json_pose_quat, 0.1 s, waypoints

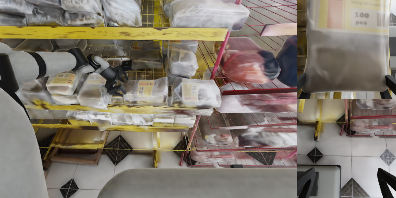R 236 -281 -216, 62 0 -79, 1 -100 0, 89. L 559 163 49, 0 -59 -81, -100 0 -1, 86. Base. Camera 64 61 505, 69 0 -73, 0 -100 0
{"right": {"position": [0.236, -0.281, -0.216], "rotation": [0.001, 0.945, 0.003, 0.326], "gripper": 0.089}, "left": {"position": [0.559, 0.163, 0.049], "rotation": [0.218, 0.671, -0.673, 0.221], "gripper": 0.086}, "base": [0.000, 0.000, 0.000]}

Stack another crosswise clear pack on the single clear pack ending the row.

{"right": {"position": [0.237, -0.281, -0.216], "rotation": [0.001, 0.944, 0.004, 0.329]}, "left": {"position": [0.561, 0.160, 0.048], "rotation": [0.218, 0.672, -0.672, 0.220], "gripper": 0.081}}
